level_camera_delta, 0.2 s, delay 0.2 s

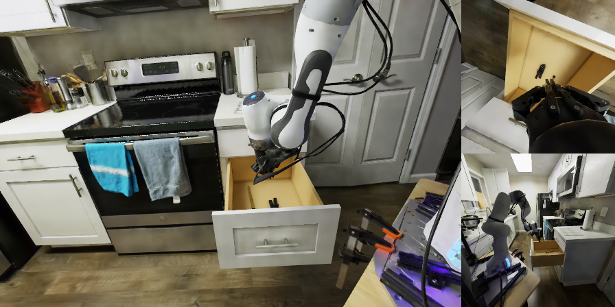R 121 472 743, 19 95 26, -92 26 -30, 6. Camera 321, -3 44 90, 100 7 0

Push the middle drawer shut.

R494487440504483486495
